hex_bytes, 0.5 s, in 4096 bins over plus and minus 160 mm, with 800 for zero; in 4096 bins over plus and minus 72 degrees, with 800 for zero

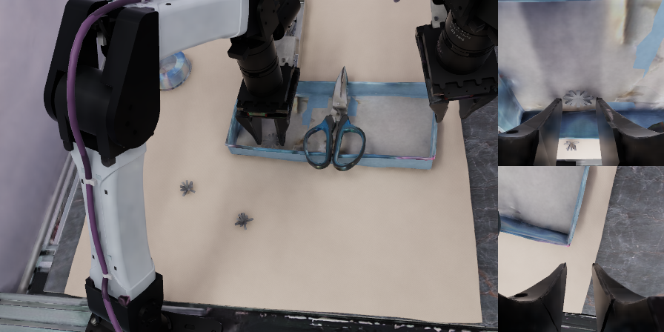R 130 585 407, -6 96 28, 100 6 2, 28. L -128 685 472, -2 100 -1, 97 2 -23, 32. Camera 703, -20 84 51, 97 23 0

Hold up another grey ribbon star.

8E14FA80580B81A7FEAC24FA7A04E67968C86779BD
